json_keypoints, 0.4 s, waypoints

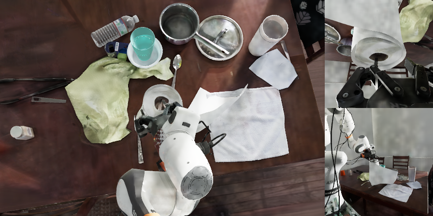R 521 158 307, 55 30 -78, -47 88 1, 61. Camera 371 123 1195, 17 1 -99, 6 -100 0
{"arm": {"points": [454.8, 121.5, 400.3, 540.5, 121.7, 306.9, 502.3, 193.7, 307.6]}}

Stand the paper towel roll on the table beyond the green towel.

{"arm": {"points": [458.2, 125.7, 375.9, 544.8, 127.1, 283.4, 504.9, 198.5, 283.2]}}
